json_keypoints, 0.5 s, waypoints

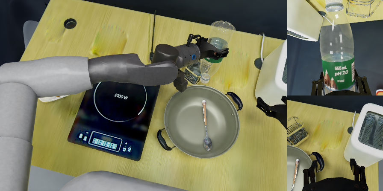R 467 -317 210, 78 23 -58, 30 -95 2, 72. L 573 -103 281, 66 -56 -49, 52 82 -24, 58. Camera 131 21 884, 34 9 -93, 25 -97 0
{"right": {"points": [373.4, -344.9, 279.6, 453.1, -272.9, 208.9, 480.6, -361.1, 210.4]}, "left": {"points": [492.8, -35.4, 340.0, 592.8, -70.7, 271.6, 552.3, -134.9, 290.2]}}

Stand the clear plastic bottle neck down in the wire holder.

{"left": {"points": [511.1, -22.6, 327.6, 620.5, -63.7, 281.9, 577.2, -122.1, 289.1]}}
